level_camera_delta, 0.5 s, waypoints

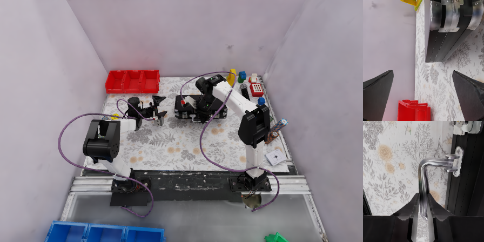R 92 725 435, -38 90 -20, 1 23 97, 10. L -113 720 535, 90 19 38, 0 90 -44, 90. Camera 849, -2 86 51, 100 3 0

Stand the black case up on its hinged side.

R502497499501498500490 L499503499499500500501
